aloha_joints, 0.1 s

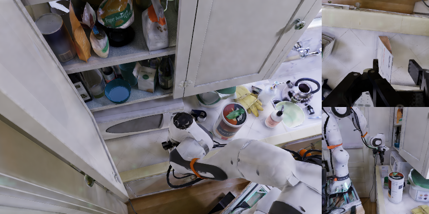R joints 10 -7 -7 -148 -3 145 27, 451 24 207, 5 -2 -100, 37 93 0, 47. Camera 223 304 1314, 35 -29 -89, -64 -77 0
[0.178, -0.127, -0.122, -2.582, -0.055, 2.528, 0.469, 0.55]

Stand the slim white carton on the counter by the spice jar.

[0.176, -0.018, -0.136, -2.507, -0.034, 2.560, 0.436, 0.56]
